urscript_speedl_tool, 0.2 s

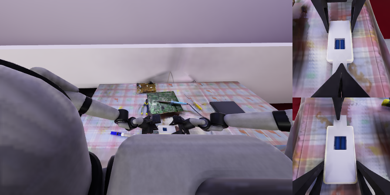R 167 530 221, -71 70 0, 0 0 100, 58. L 64 516 218, 75 66 -2, -2 0 -100, 0. Base. Camera 547, 0 72 70, 100 0 0

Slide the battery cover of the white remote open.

speedl(in_tool([0.000, 0.000, 0.000, 0.00, 0.00, 0.00]), a=5) # right
rq_move(137) # right
speedl(in_tool([-0.023, -0.003, -0.023, 0.02, -0.01, -0.03]), a=5) # left
rq_move(255) # left
set_base([0.000, 0.000, 0.00])
